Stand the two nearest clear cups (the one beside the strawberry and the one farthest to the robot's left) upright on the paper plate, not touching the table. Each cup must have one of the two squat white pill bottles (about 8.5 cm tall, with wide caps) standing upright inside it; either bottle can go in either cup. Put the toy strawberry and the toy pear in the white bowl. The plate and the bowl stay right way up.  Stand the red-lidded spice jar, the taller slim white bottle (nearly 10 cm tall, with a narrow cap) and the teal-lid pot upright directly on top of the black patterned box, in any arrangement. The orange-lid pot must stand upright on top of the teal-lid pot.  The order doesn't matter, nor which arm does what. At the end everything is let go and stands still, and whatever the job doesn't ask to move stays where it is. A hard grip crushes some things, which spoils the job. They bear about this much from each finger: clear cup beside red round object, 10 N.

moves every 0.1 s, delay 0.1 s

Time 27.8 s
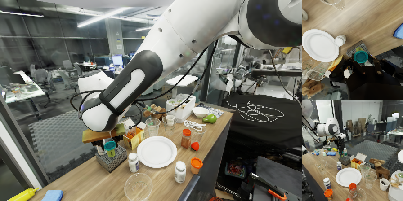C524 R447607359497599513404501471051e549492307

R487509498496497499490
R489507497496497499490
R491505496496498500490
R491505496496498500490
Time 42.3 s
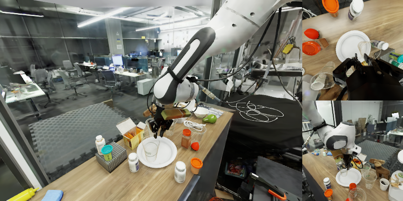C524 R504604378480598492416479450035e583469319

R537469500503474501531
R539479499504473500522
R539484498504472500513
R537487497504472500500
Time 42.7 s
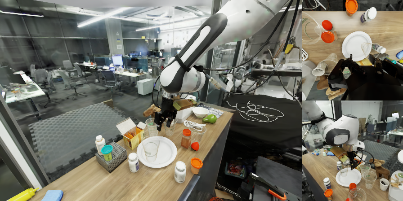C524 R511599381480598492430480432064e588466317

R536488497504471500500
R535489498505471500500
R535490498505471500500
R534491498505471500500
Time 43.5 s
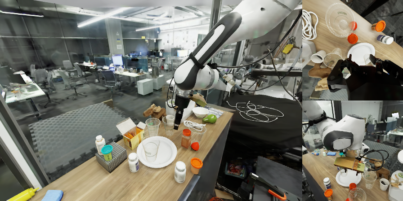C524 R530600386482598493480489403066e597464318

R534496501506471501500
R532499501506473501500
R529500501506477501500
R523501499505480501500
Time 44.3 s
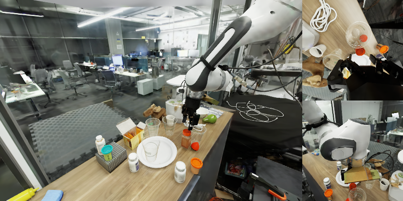C524 R542604389484598494518497402066e602463319

R503506496502492501500
R503507496502492501500
R503506497502492500500
R502504498502493500500
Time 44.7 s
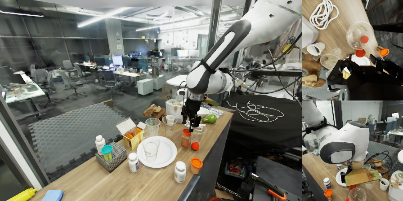C524 R543607389484598494525499403066e602464320

R502501497501495500500
R501498498501497501500
R501496498
R501495498
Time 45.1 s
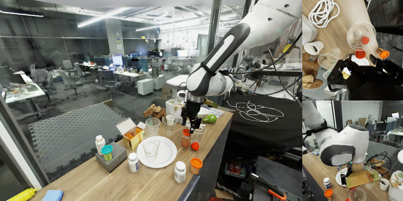C524 R543608388484599494527499404066e602465321

R501495498
R501495497
R502496497
R502496497
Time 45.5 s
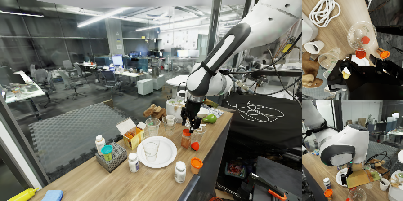C524 R543608389483598495528500404066e602465321

R502496498
R502496498
R501496499
R501497499
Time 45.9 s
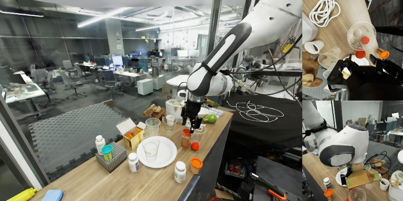C524 R543607388483598495529500404066e603465321

R501498499
hold
hold
hold
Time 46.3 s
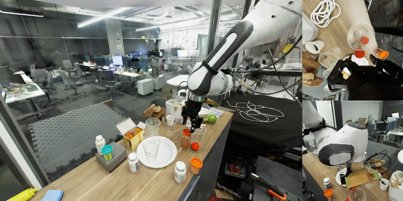C524 R543607388483599495529500404066e603464320

hold
hold
R499508500
R499516499
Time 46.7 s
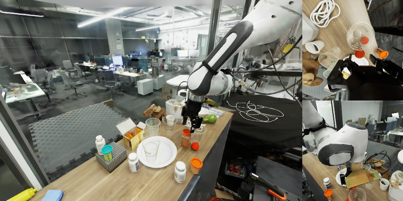C524 R543607388483598495529500404066e603464320

R498522499
R497528500
R496524502
R496518503
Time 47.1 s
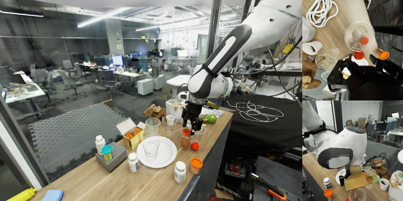C524 R543611386483598494528499404066e603465322

R497512505
R497507506
R498506507
R498506507
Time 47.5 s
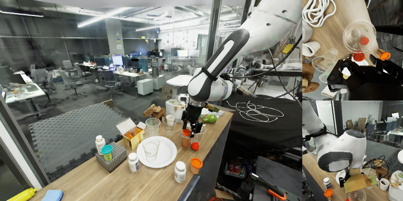C524 R543613386482598494528499404066e602467323

R497505506501500499460
R497505505500500499460
R497503503500501499460
R498502502500501499460
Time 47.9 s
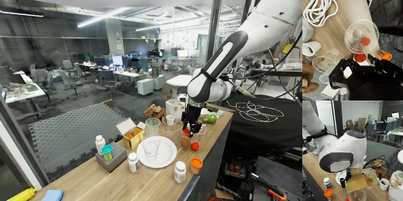C524 R543614387483598495529500404045e602467324

R500500501499501500460
R500500499499501500460
R499494498499501500460
R497488497
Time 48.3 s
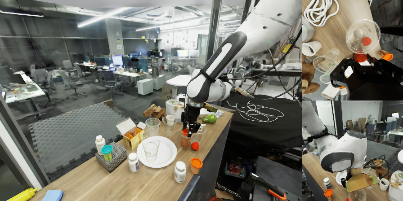C524 R542614388483599495529500404044e601468324

R493480495
R489472494
R485461491
R482453489499502499490
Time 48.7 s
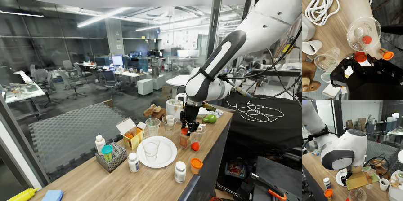C524 R540611388483598495528500404044e601467323

R476445487499503499490
R470440484499504500490
R465441484499504500490
R462445484499504500490
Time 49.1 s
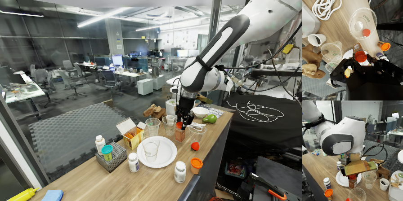C524 R532600387483599496526501403044e600463318

R463453485499504500490
R463460486498504500490
R463466487498504500490
R462470489498504500490
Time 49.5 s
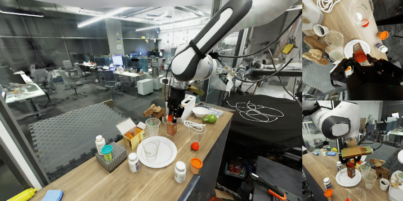C524 R519587385483599497522501402044e597460312

R461472490498504500490
R459475490498504500490
R458478491498503500490
R457482492499503499490
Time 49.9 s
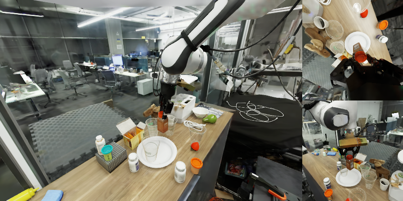C524 R506579382482598498518501402044e593461311

R455486493499503499490
R454488494498503499490
R454490494498504499490
R454491495498504499490
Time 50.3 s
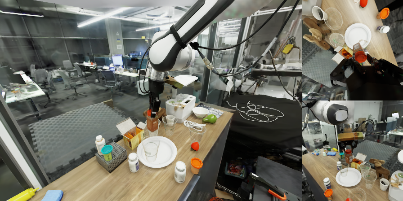C524 R493576380483598498514501401044e588463313

R454493496499504499490
R453494496499503499490
R453496496499503499490
R452497496498503499490
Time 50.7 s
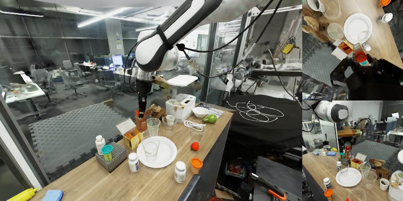C524 R479575379483598499510501401044e582468316

R452499496498503499490
R452501496499503499490
R452505497499503499490
R453508496499503500490
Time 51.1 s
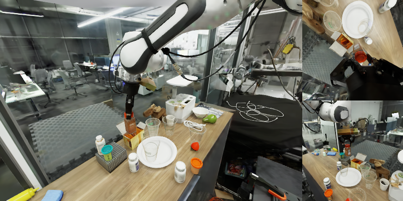C524 R468576377483598499507501400044e575473318

R454513496499503500490
R456516497499503499490
R461523497499503499490
R466527497
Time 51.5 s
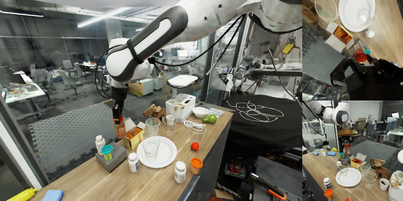C524 R454582375483598500504500400044e566483320

R476520499
R483519500499502500490
R488516501
R490513501
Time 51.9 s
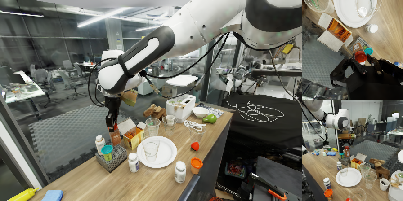C524 R449591374484599499502499400044e560490321

R490511501
R491509500
R491506500
R493504500
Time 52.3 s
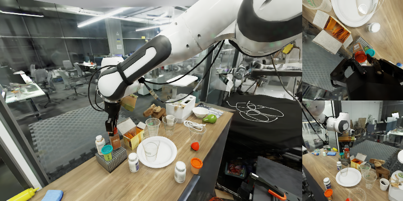C524 R448597373484599499501499400044e559494322

R493503501
R494503501
R494503501
R494504501
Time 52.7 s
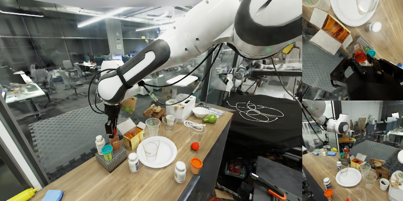C524 R447598373484599499501499400044e558495322

R494504501
R494503501
R494503501
R494503501
R495504500
R496504500
R496503500
R496503500
R496502500500501501521
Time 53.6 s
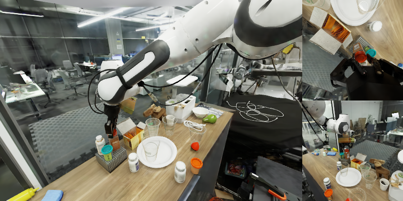C524 R447598373484599499501499400044e558495322

R496501500500501501521
R496501500501500501521
R497500500501500501514
R500487500500500500506
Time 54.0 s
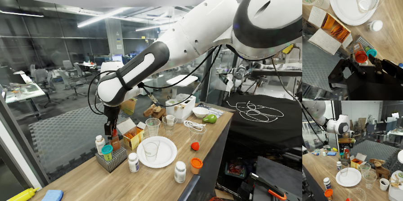C524 R446600373483599499501500400065e558495322

R503475500
R510465498
R518458494
R531464486499500496500
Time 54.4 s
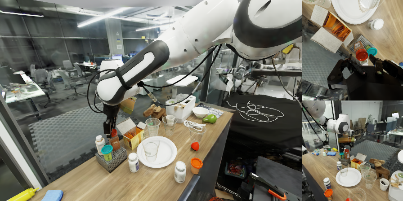C524 R445595375482598501500501400065e558493321

R542473478498500495500
R550488470498500493500
R554500465498500493500
R553509464498500493500
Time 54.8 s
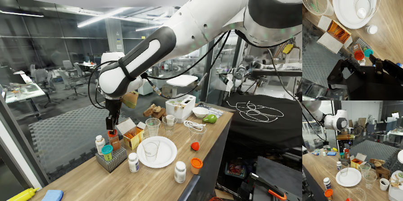C524 R452591372486599501500501400065e561487320

R550515465499500493500
R547519467499500493500
R543520471500500493500
R534512479501500495500
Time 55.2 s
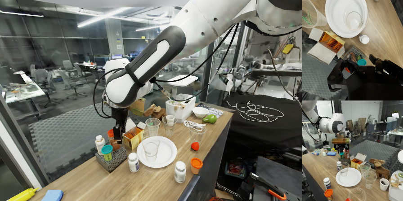C524 R463600362493600499500499400065e564482318

R529511482501500496500
R524509485501499497500
R522509486501499497500
R520506488
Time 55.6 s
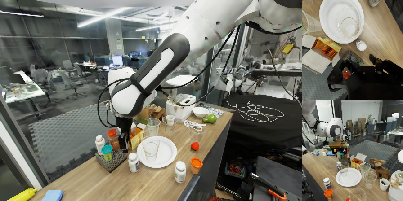C524 R468606358497600498501498400065e564482317

R516505490
R513504492501500498500
R511503494
R509503495
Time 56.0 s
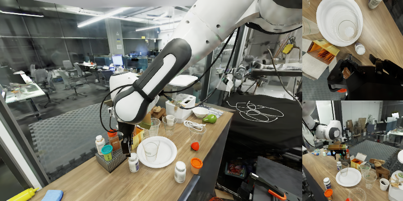C524 R470610356499600499501499400065e564482317

R508504495
R508506495
R507507495501500499500
R507504496
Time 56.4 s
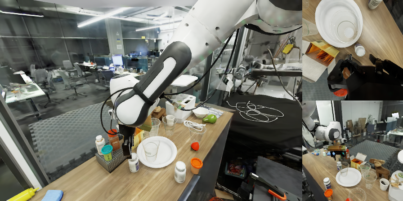C524 R471612356499600499501499400065e563482317

R506500496
R505497496
R505496497
R505495497
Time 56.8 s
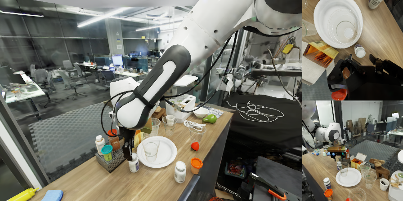C524 R471613355500600500501500400065e563483317

R505495497
R505495497
R505495497
R505495498
R504495499
R503496499
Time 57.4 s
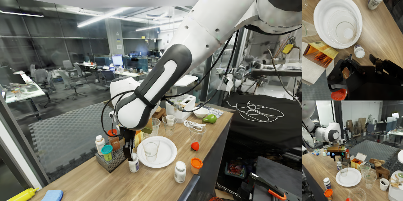C524 R472613355500600500501500400065e563482316

R502498500
hold
hold
R499502501
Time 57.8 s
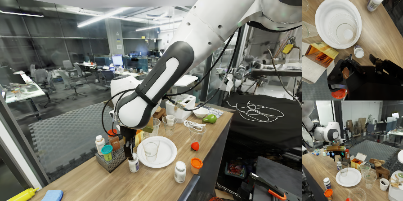C524 R473612354500600500501500400065e564481316

R498502500
R498502500
R498502500
R498502500
R498502500
R498502500
R498502500
R498502500
R498501500
R498501500
R498500500
R498500501
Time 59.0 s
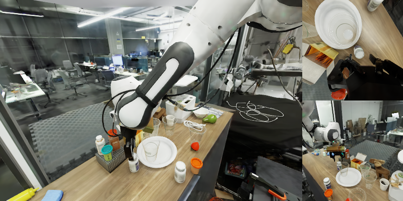C524 R473612354500600500501500400065e563481316

R498500501
R498506501
R498513500
R499518500
R499521501
R499515502
R499509504
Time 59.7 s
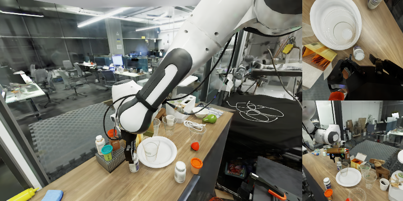C524 R473617354500600499501499400065e562483317

R499503504
R499499504
R499498504
R500499503
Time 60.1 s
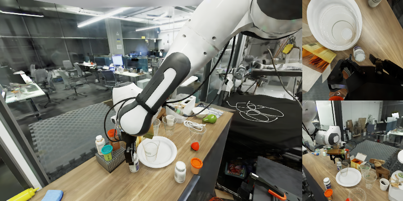C524 R472618354499600499500499400065e562485317

R500500502
R501500501
R501500500500500499460
R501500500500500499460
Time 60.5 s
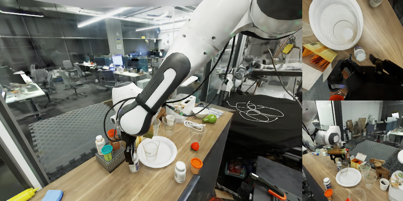C524 R472618354500600500501500400063e561485317

R501500500500500500460
R501500500500500500460
R501500500499500500460
R501500500499500500461
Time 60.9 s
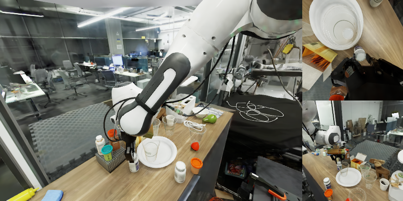C524 R472618355500600500501500400039e561485317

R500490499499500500461
R499481499499500500461
R499463498499502499490
R500446496499504499490
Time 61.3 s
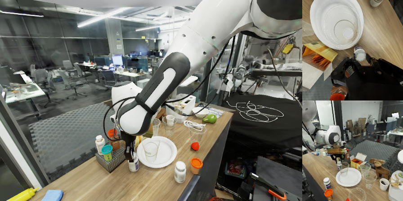C524 R471616355500600501501501400039e562483316

R501432495499506500490
R503425494498508500490
R510424496498509500490
R517427498498510500490
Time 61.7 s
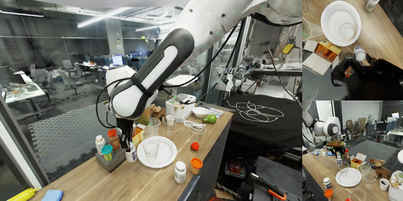C524 R470598356500600502494502400039e566476313

R525439504497510500490
R533450507497510500490
R540466511497510500490
R545477513497509500490
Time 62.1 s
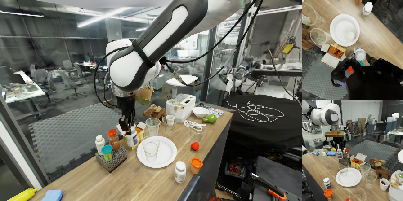C524 R474583360500600502486502401039e572470309

R547493513497509500490
R546504512497509500490
R539519508498508500490
R530530505498508501490
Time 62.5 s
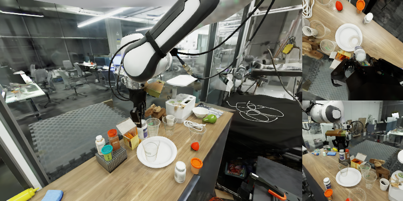C524 R487582368502600501476501403039e577466309

R520539500499508502490
R513544497499508503490
R507548496499508503490
R504549496499508502490
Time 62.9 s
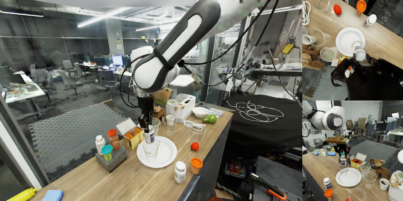C524 R492592369502600500469501405039e577467311

R502535497499505502490
R500531498500504501490
R500527498501504501490
R499520499501503501490
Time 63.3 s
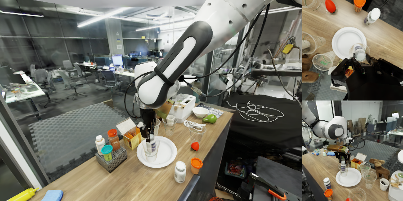C524 R493605369501600499463499407039e574472315

R499520499501503501490
R499518499
R499517500
R499514500
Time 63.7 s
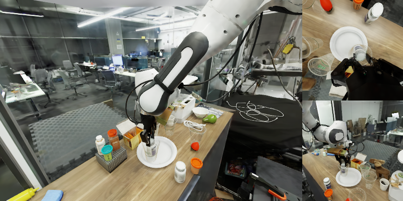C524 R493610368501600499461499408039e572474316

R498512500
R498510501
R498510501
R498510501
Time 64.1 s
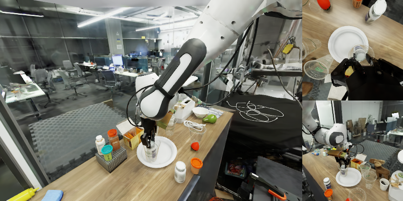C524 R493614368501600499461499408039e571476317

R497510501
R497507501
R497504501
R497502502
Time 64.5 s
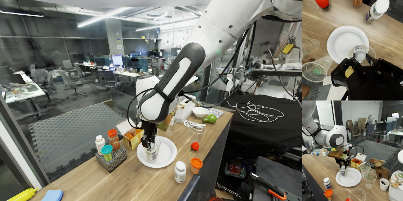C524 R493616368501600499461499408039e570477318

R497502502
R497502502
R497502501
R498502501
R498502501
hold
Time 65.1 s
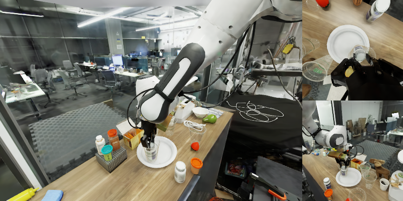C524 R493616368500600500461500408039e570477318

hold
hold
hold
R500501500500501500514
R500501500500501500507
